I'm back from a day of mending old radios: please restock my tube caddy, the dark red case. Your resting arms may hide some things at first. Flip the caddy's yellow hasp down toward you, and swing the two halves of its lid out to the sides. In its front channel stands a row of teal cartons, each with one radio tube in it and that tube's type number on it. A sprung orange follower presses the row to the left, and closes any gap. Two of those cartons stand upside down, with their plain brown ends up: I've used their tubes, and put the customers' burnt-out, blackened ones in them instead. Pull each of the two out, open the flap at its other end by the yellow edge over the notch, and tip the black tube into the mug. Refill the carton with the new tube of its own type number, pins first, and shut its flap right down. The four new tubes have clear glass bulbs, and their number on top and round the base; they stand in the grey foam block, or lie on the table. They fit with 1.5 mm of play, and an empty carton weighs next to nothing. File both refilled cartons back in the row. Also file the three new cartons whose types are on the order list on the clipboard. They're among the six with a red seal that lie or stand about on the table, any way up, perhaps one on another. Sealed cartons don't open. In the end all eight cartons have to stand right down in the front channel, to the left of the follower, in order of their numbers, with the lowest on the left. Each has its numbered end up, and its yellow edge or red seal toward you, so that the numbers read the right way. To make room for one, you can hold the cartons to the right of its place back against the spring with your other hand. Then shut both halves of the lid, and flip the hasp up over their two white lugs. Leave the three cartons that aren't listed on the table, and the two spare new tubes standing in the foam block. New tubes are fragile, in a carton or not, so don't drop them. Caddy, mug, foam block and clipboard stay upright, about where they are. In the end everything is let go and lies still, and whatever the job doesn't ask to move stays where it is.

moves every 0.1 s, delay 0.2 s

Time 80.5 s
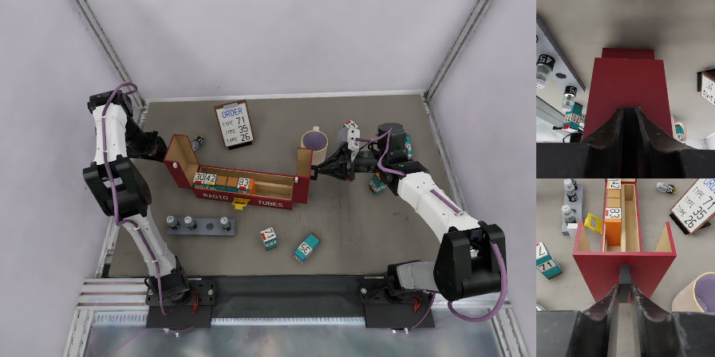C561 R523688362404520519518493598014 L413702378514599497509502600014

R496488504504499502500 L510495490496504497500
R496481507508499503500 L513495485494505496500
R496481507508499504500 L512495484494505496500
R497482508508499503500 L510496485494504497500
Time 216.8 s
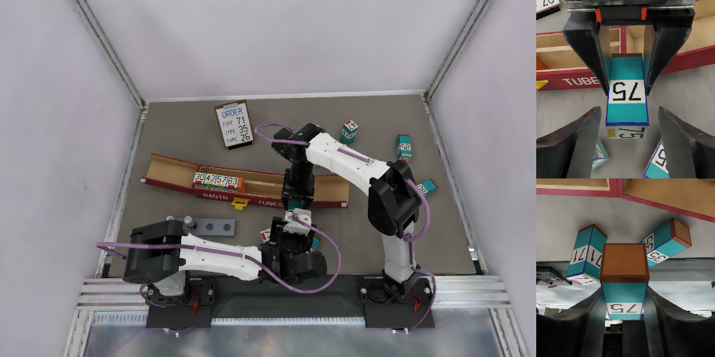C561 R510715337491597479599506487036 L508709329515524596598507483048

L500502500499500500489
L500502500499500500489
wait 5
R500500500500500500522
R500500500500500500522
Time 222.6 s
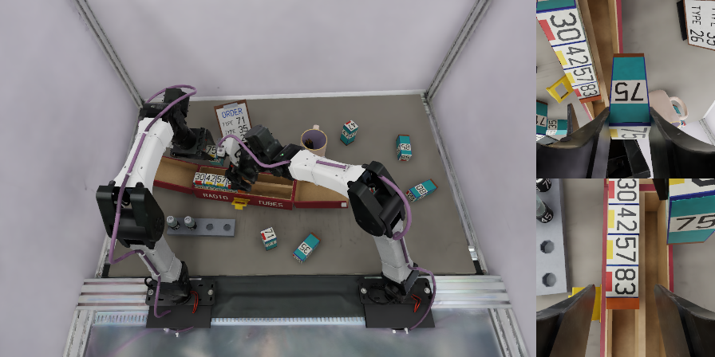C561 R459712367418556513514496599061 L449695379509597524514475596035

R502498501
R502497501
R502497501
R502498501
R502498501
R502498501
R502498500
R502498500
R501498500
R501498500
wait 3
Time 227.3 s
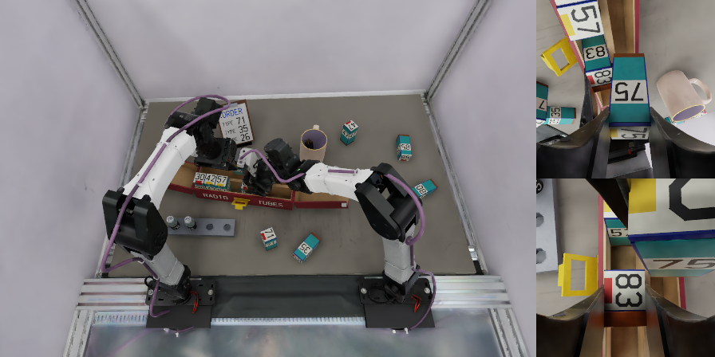C561 R469720365416551517516494598036 L467696370510597523518475595035

R519502496496500495490 L495496500502497501490
R515502497497500496490 L495496500502497501490
R509502497498500497490 L496496499
R504501498 L497496499
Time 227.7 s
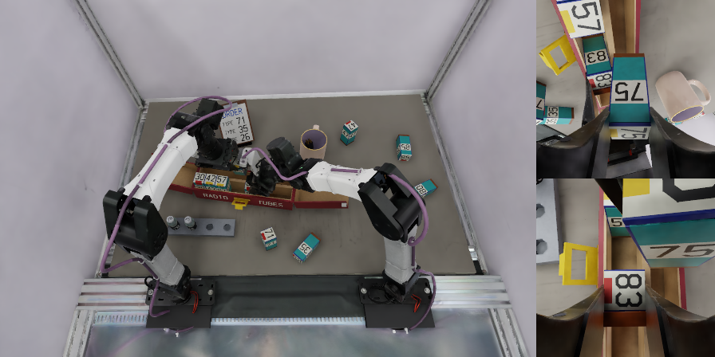C561 R472720365417554515516496599036 L467696370509597524516475595035

L498498499
hold
hold
hold
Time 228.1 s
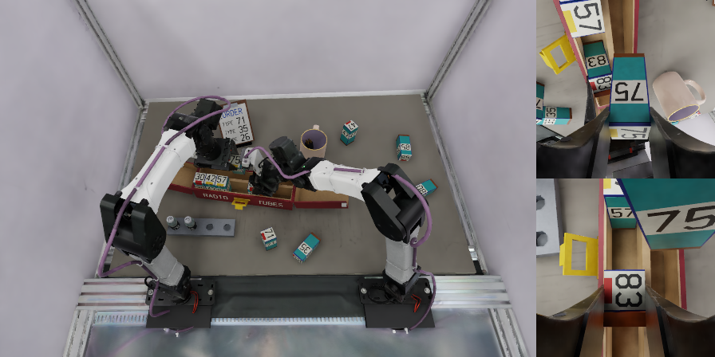C561 R474721365418555515515496599036 L467695370509596525515474595035

hold
R500499500 L499509496
R500498501 L498518490
R500498501 L497525485
R500498501 L498524485
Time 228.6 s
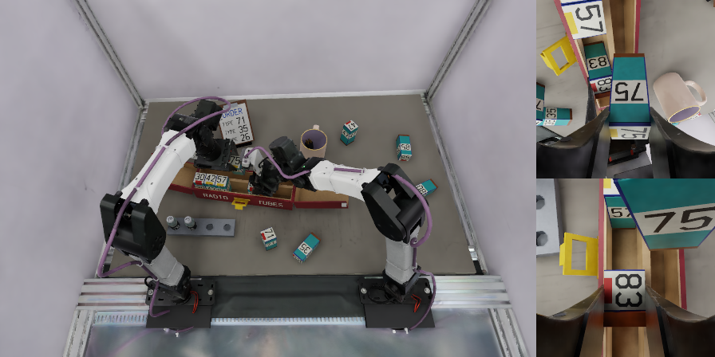C561 R474721365418555515515496599036 L466697369508597525515474596035

R500498501 L500521488502499499490
R500498501 L501521489503499499490
R500498501 L503514495503500499490
R500498501 L503506500503500499490
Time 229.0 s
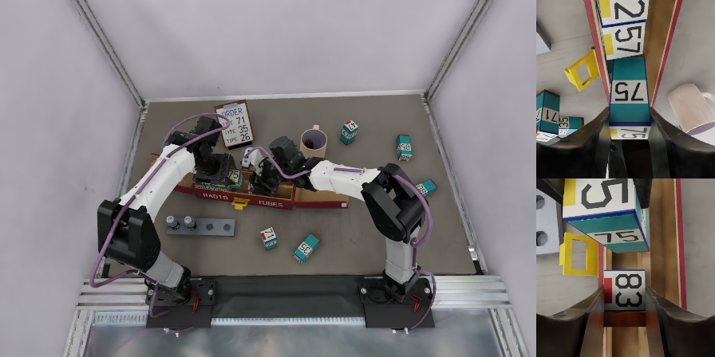C561 R474721365418555515515496599036 L464706363507597522514477596035

R500498502 L505499503
R499498501 L504499502
R499498501 L504499500
R499498501 L503499499
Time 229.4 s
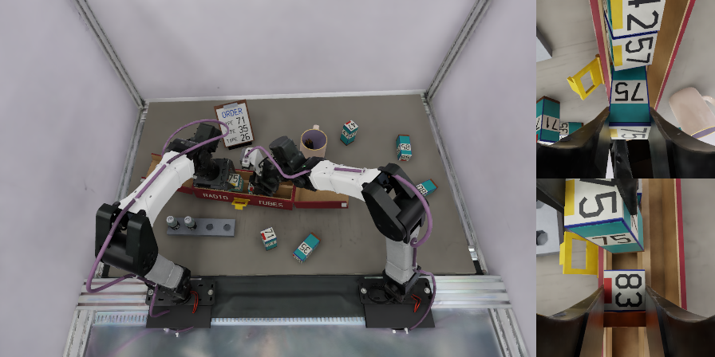C561 R475721365418556515516497599036 L464708362508597524512475596035

R499498501 L502501492
R499498501 L501502485
R499499501 L499503479
R499499501 L497502478
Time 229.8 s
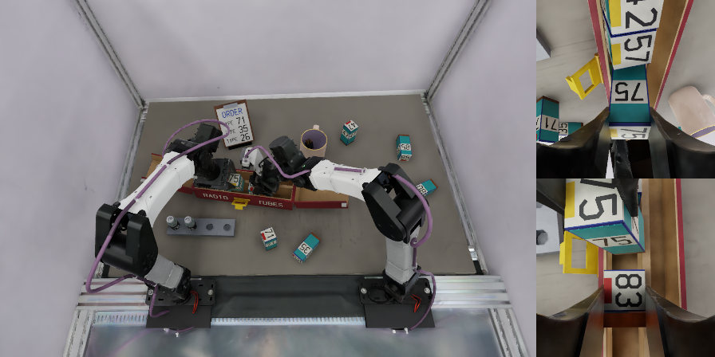C561 R475721365418556515516497599036 L464708361508597525513474596035

L498507483493500501490
L499513488487501502490
L500517494481501503490
L500517498478501504490
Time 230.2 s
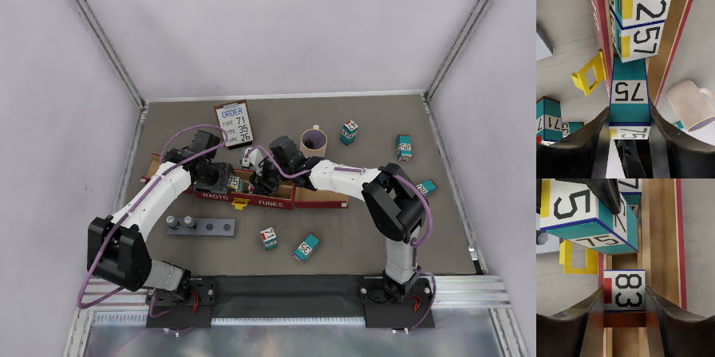C561 R475721365418556515516497599036 L464707359509595531512468594035

L500514499477501504490
L499512499477501503490
L499515500479501502490
L499517502481501502490
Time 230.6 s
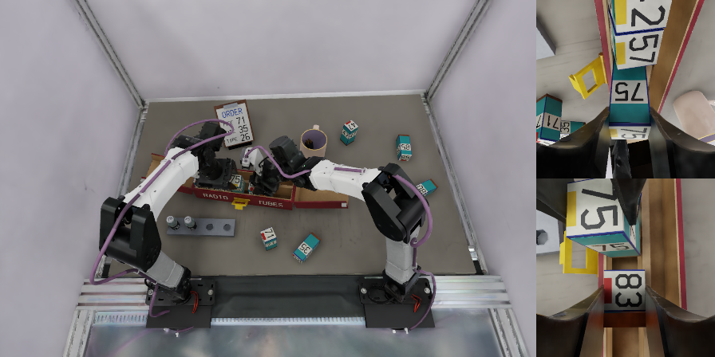C561 R475721365418556515516497599036 L465710362505598518513482597035

L500521503485501501490
L499523504488501501490
L499523503493501500490
L500520503496501499490
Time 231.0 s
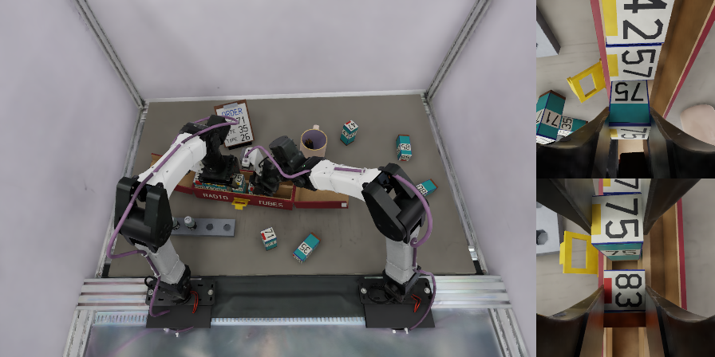C561 R475721365418556515516497599036 L466714364504600504513496599035

L500514502
L500513501498502499490
L500510501497502499490
L499509501497502499490
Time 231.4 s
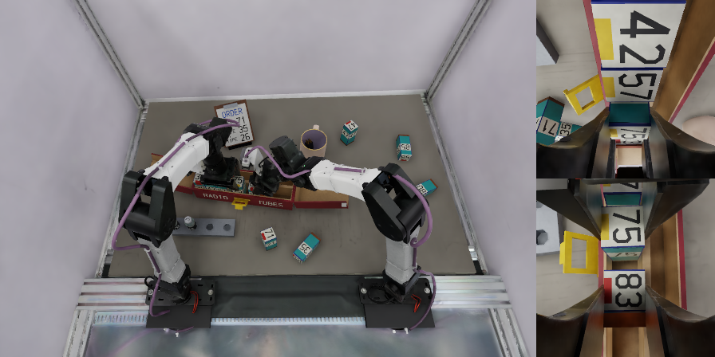C561 R475721365418556515516497599036 L465718365503600501513499599035

L500509501497501499490
L499508501497501499490
L500507500
L500503500
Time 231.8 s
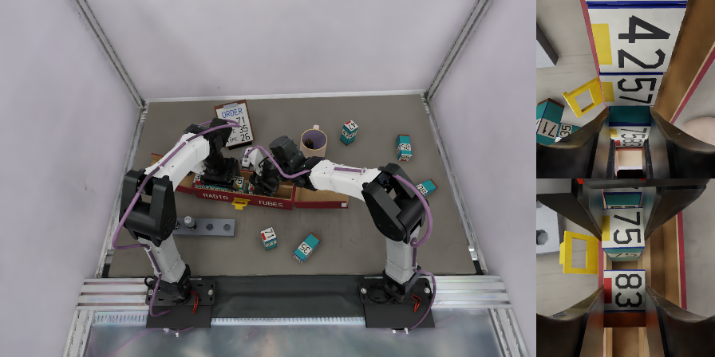C561 R475721365418556515516497599036 L465719365503600500513499599035

hold
hold
hold
L500498499500500500523
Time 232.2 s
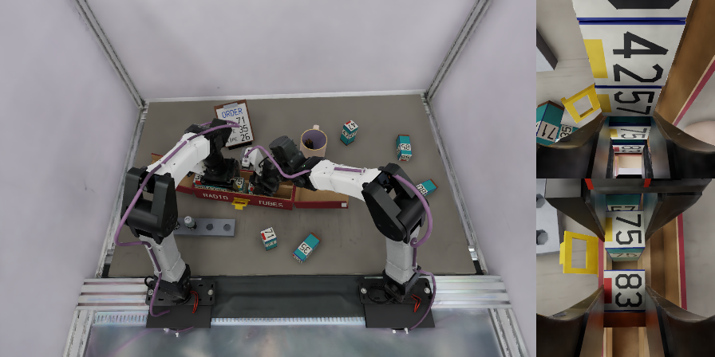C561 R475721365418556515516497599036 L465721365503600499514501599035

L500496499500500500523
R493500502 L500496499500500500520
R487500503 L500496499
R481500504 L496481500
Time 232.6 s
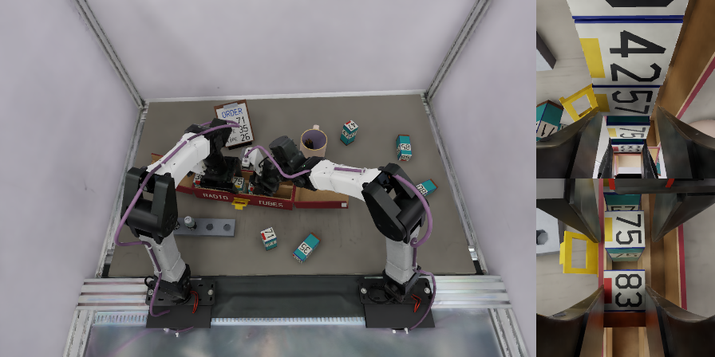C561 R475721365418556515516497599036 L465721366504600499514500599056

R476502504 L492467500
R476502504501500501527 L485456496
R478501505501501501527 L478453489
R484501504501501501523 L470461474498501501500
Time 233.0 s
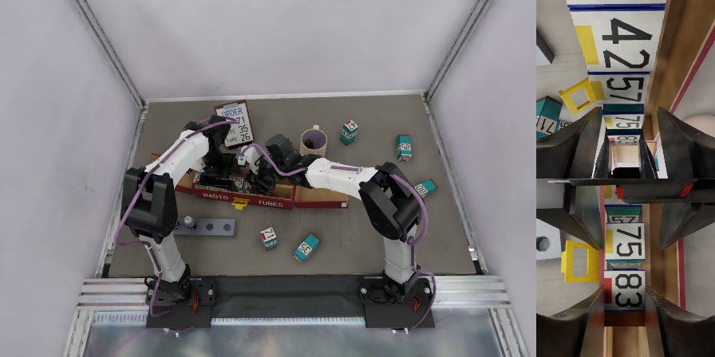C561 R472720365419557514515498599037 L465716367505600501513499599057

R486502500 L465465466
R491490496 L473474470
R494476494 L484486475497502502500
R495460494 L494496481496502502500
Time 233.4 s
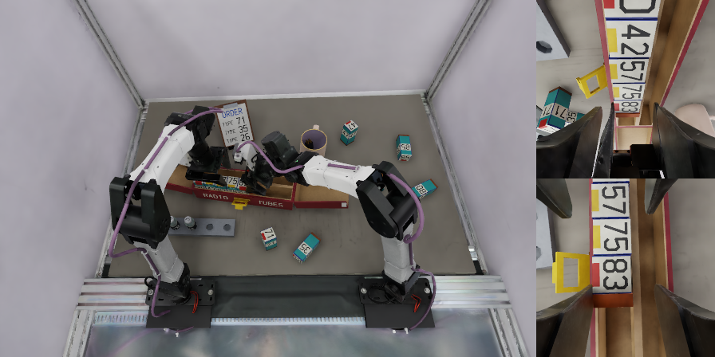C561 R470719368420557517517496598062 L457706365505600502512497599057

R497447495501498503500 L498501485495502502500
R504443509501501506500 L498501487496502502500
R511446524501503507500 L499501488497501502500
R519459543500506508500 L513503477497512501500
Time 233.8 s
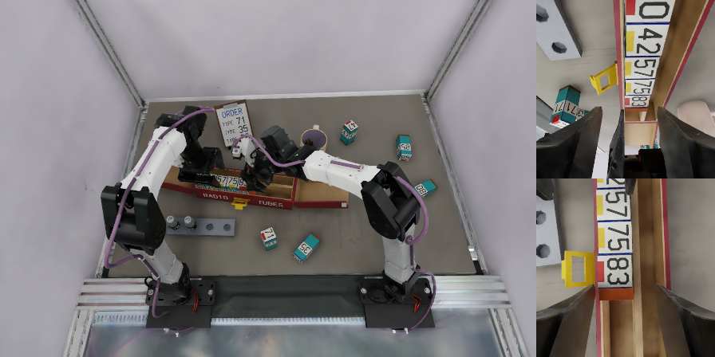C561 R471712368421559516517497598062 L454703363505600502513497599057

R526470558498507508500 L527505467498522501500
R521479554497505508500 L542504458499534500500
R513489544496502507500 L548502456501539499500
R500503520495498505500 L547502457502541498506
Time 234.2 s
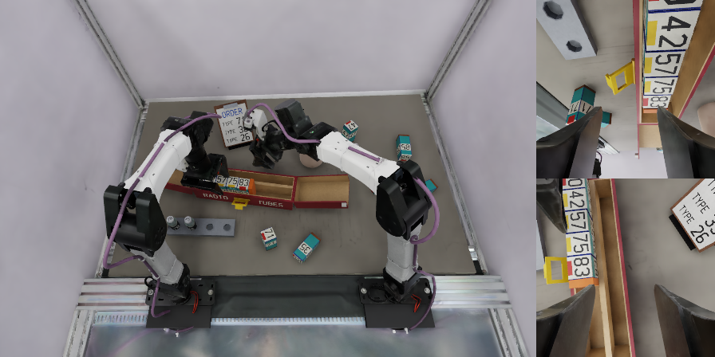C561 R480696383420553526528496596062 L459706356504600496525503597057

R492508503495496503500 L545504458502541498506
R487507493497494503500 L545504461503542497506
R485503494498495504500 L546504463503542497500
R485502496499495504500 L544505467503539496500
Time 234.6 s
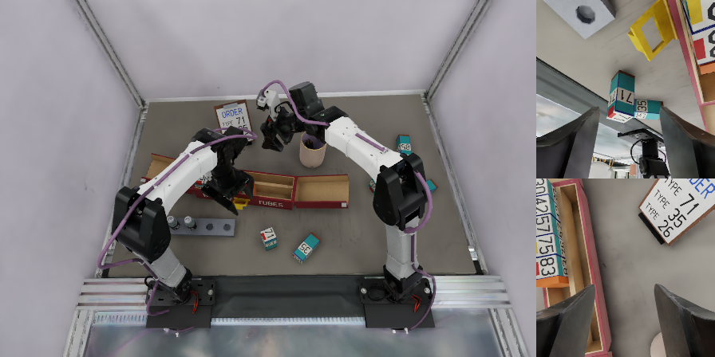C561 R486695394420553529533499594062 L474708340502600493563504577062

R485502496499495504500 L541507471502536497500
R486502497500496504500 L528506486501523497500
R488500498501497503500 L518502498502512497500
R491497499501498502500 L512498507503504496500
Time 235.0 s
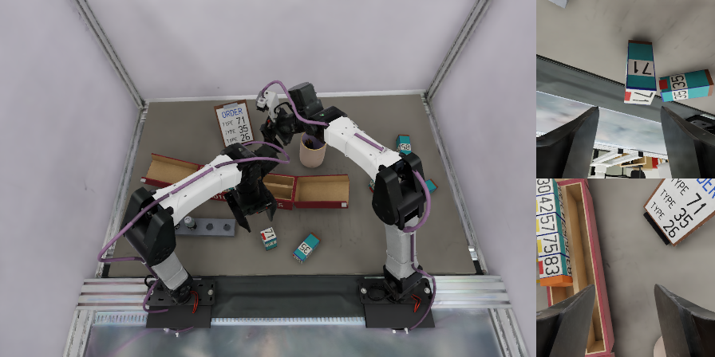C561 R485696393419552526531501595062 L485710327500600492589504546064

R495497500 L510496510504501496500
R499499501 L510496510504501496500
R501500502 L509496510504500497500
L508497509503500497500
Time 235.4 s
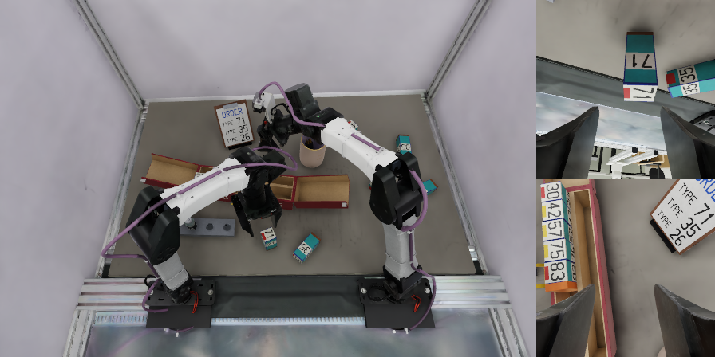C561 R482695392417550524528501596062 L487711325500600491592504539064

R502501501 L505499506
R502501501 L502501503
hold
hold
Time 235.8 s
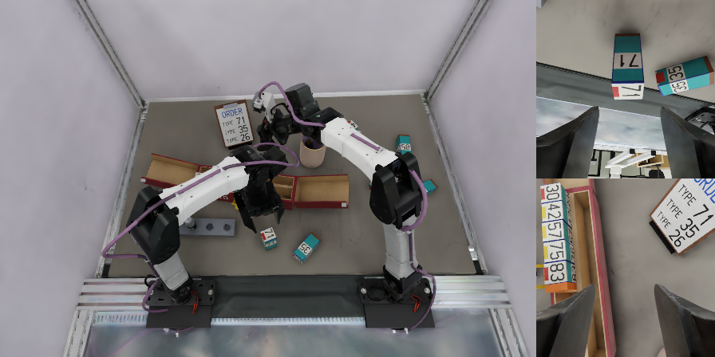C561 R482695392417550524529501596062 L489709327503600494592500539064

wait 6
L501513495
L502526492
L502538488
L502544485
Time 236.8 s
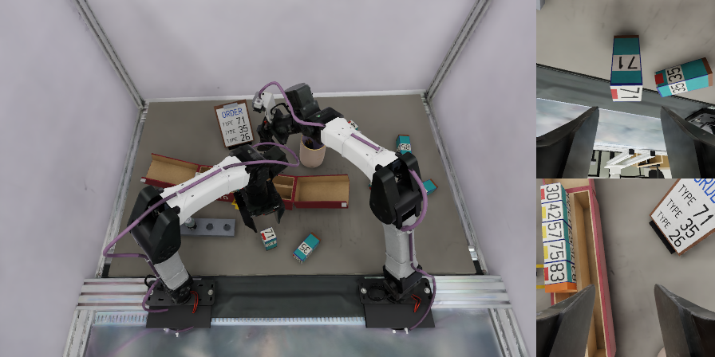C561 R482695392417550524529501596062 L489710327503600494592499539064

L504531489
L506519494
L504509497
L502507496
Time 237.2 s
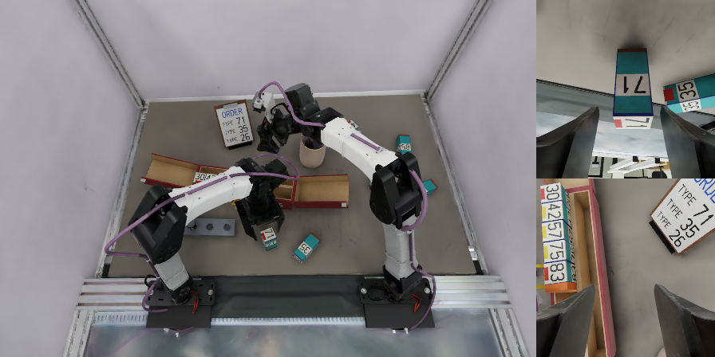C561 R482695392417550524529501596062 L489720325502600494593500537064

L499507493499497502500
L498506493498497502500
L497506493498498502460
L498503495499499501460
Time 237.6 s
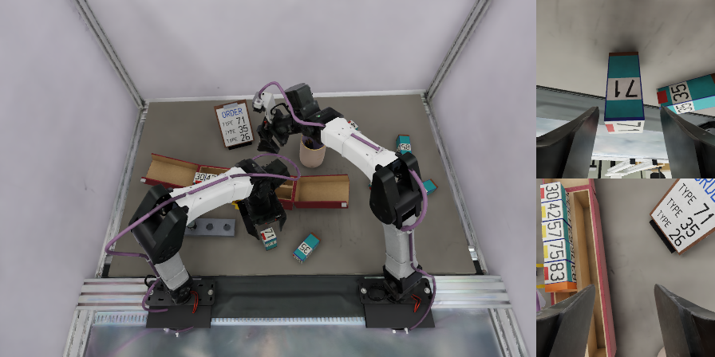C561 R482695392417550524529501596062 L490721325504600495592498538064

L499502497499499501470
L500501498500500501489
L500501498500500501489
L499501498500500500489
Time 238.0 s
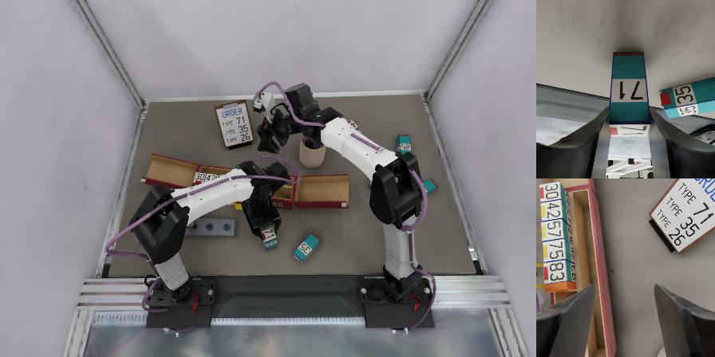C561 R482695392417550524529501596062 L490722324503600494592500540035

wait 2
L499487498
L499472498
L496458505501498499490
L493445514502495497490
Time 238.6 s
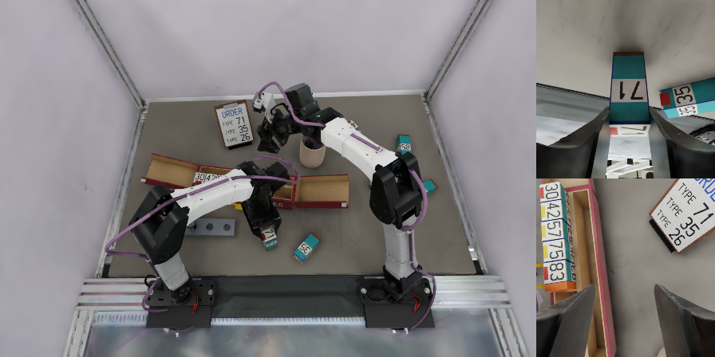C561 R482695392417550524529501596062 L490722324502600494591500540036

L482437532505487494490
L469433544507480492490
L457434551508474492490
L454435552508472492490
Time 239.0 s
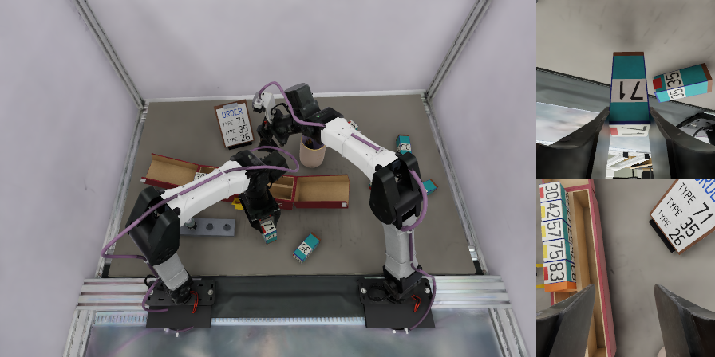C561 R482695392417550524529501596062 L489711328505600496589498546036

L452441551507471493490
L451446552506469493490
R487508485499499499500 L450458552506468494490
R474516471498498497500 L450469552505468494490
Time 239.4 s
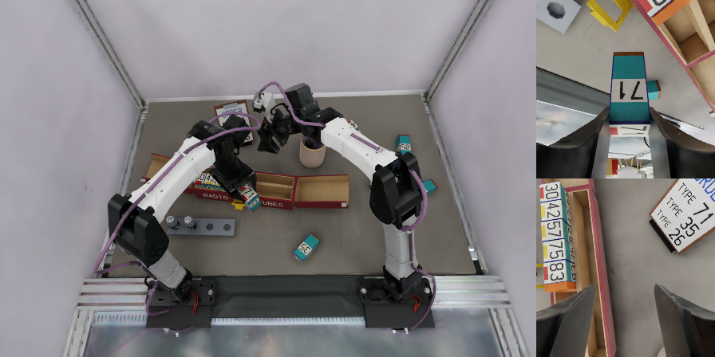C561 R482695392417550524529501596062 L475695347511599507570487570036

R464524459498496496500 L457485548504471495490
R457530450498494495500 L463496547503474495490
R462528456500495496500 L471502542504478495490
R469524467502496497500 L476503542507481495490
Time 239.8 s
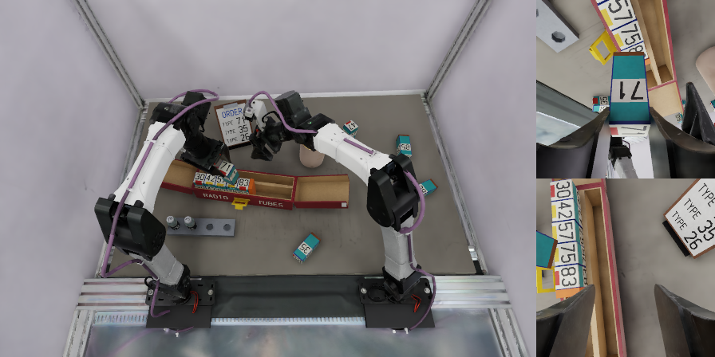C561 R475700384418553521525501597062 L459688361511598514543483589036

R476522476503497498500 L481502539508485496490
R479522480502498498500 L483505535508487496490
R482523482502498498500 L486508530506489497490
R483522482502497498500 L486510527505491497490
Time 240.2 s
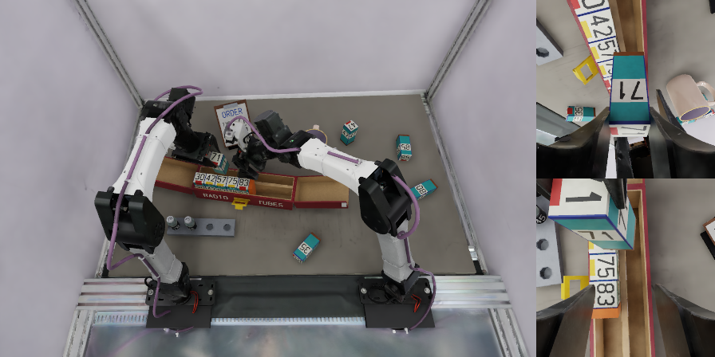C561 R465705373419556516518499598062 L452691371510598518525480595036

R489518487 L490504522505494498490
R494513492 L493499517504496498490
R498510496 L495496511504498498490
R500510497 L496495509503498499490
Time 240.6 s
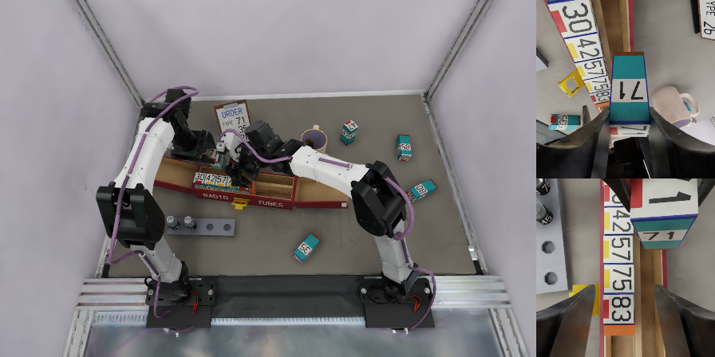C561 R460709368419557515516497599062 L450695376510597521518478596036

R500508496 L495495508503498499490
R499504497 L495495508503499499490
R498501498 L496495507503499499490
R498500499 L497495506
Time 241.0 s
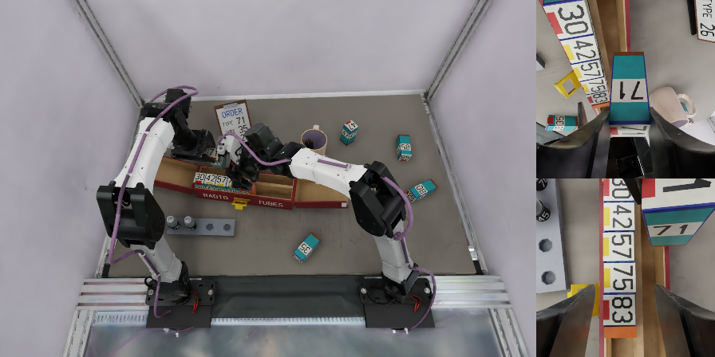C561 R460711368419557515516497599062 L449695377510597521516477596036

R500500499 L500495504
L501496503
L501496503
L500496502
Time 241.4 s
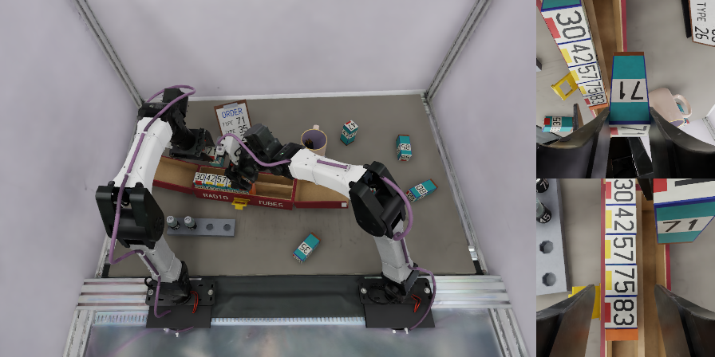C561 R460711368419557515516496599062 L448695378510597523515476596036

L500498501
hold
hold
hold
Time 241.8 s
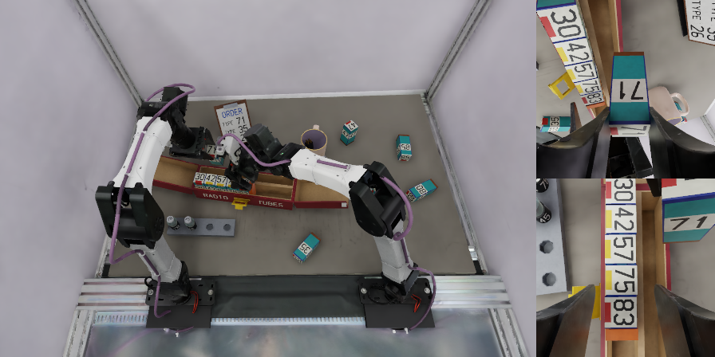C561 R460711368419557515516496599062 L449694379511597524515475596036

R497512499
R494523499
R491531499
R489534500
R490520502
R492505504
R495496505501502503500
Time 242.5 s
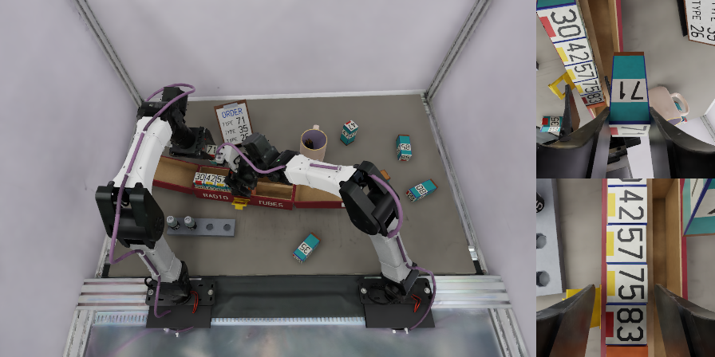C561 R458721366420559513514498599062 L449694379511597524515475596036

R497497503
R497498503
R498499502
R499500501500501500463
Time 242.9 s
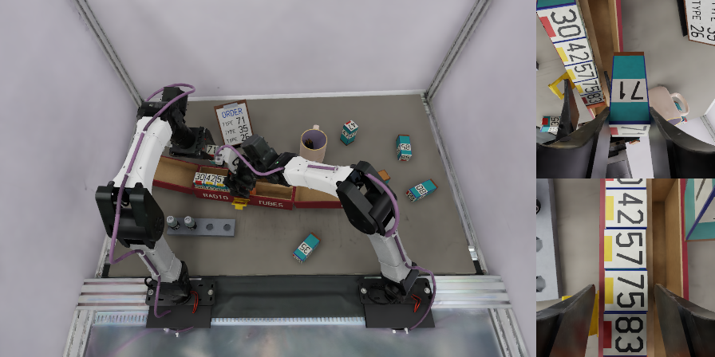C561 R457721367419558514515497599062 L449694379511597524515475596036

R499500501500500500463
R499499500500500500473
R499499500500500500490
R499499500500500500490
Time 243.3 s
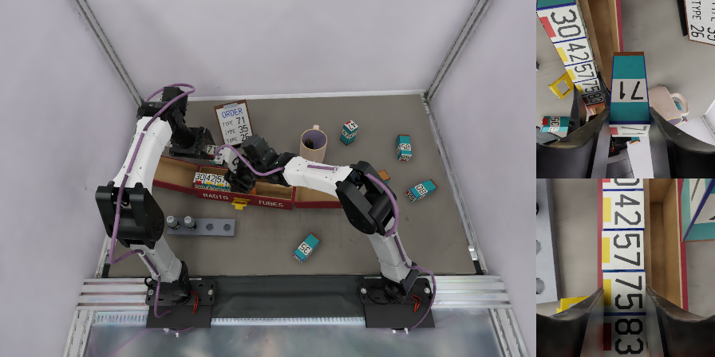C561 R457722367419557515516497599035 L449694379511597524515475596036

R499499500500500500490
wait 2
R505499502
R511500503
R521500501
R532500499
R540501494 L512500494501499500490
R548501493498499498490 L524500488502499499490
R551501492498499496490 L534500482502498499490
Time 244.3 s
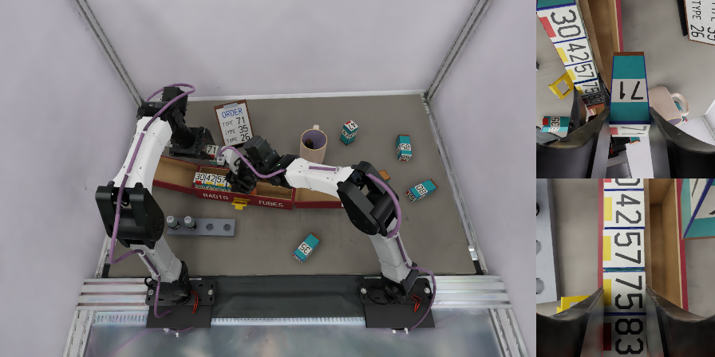C561 R458721367418555516516495599035 L449694379511597524515475596036

R549500490497499496490 L541493480503498499490
R540500492497499496490 L539490484504496499490
R530500493497499496490 L534493486502495500490
R522500495498499496490 L520496491501494500490
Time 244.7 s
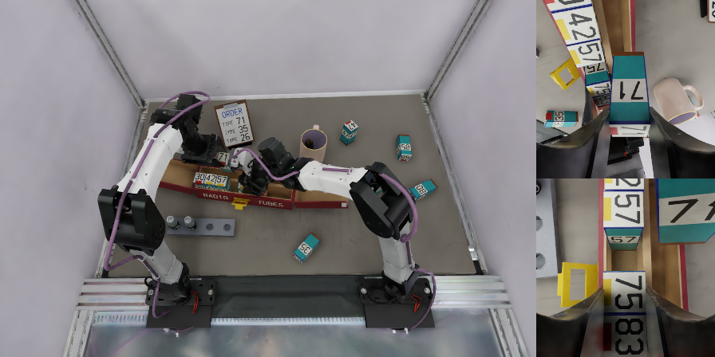C561 R467721366417554516516495599035 L459696373513597523518475595035

R519500495498499496490 L509497496500494501490
R519499496498499496490 L500497500501494501490
R519499495498499496490 L498496501501495501490
R518500496498499497490 L498496500501496501490
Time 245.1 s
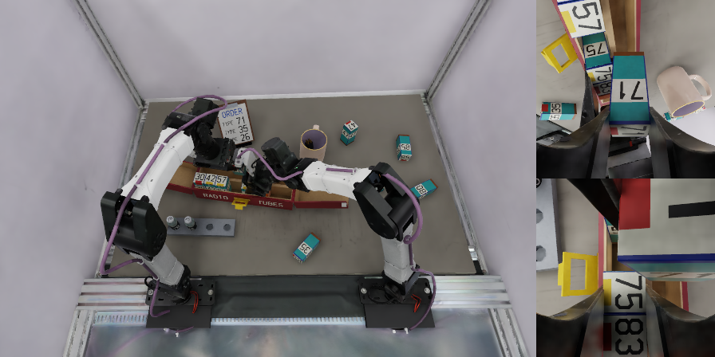C561 R469721365418554516516496599035 L466695370513596523518475595036

R513499496498500497490 L499496500501497501490
R507499497 L499496499
R502499498 L499496499
L499496499
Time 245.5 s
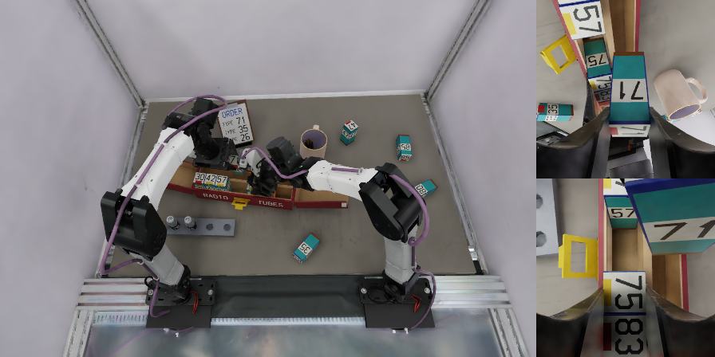C561 R474722365419557515515496599035 L466695370512597523515475596036

L500498499
R498499499
R498499499
hold
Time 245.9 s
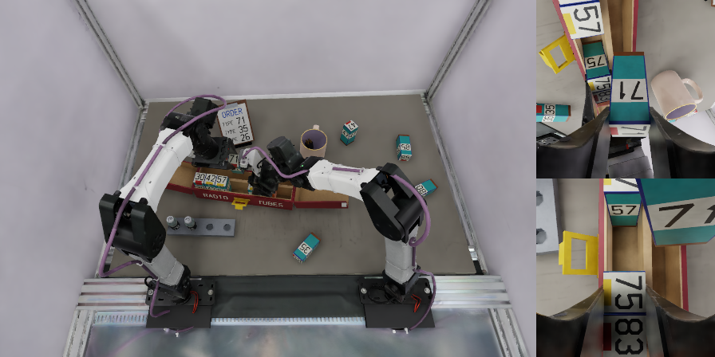C561 R474721364420558515515496599035 L465694370511596524514474596036

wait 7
R500499501 L500509495
R502499502 L499517489
R502499502 L498526484
L498527483
L500525487504499499490
L501525490505498499490
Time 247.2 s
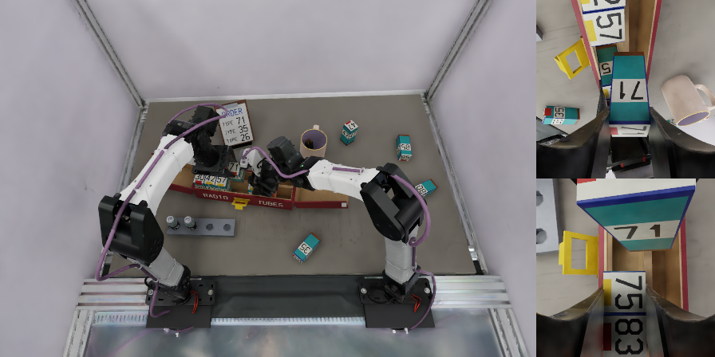C561 R474721364420558515515496599035 L465700365510597521515478596036

L501517496505498499490
L501508503504498499490
L500504504503499499490
L500503504
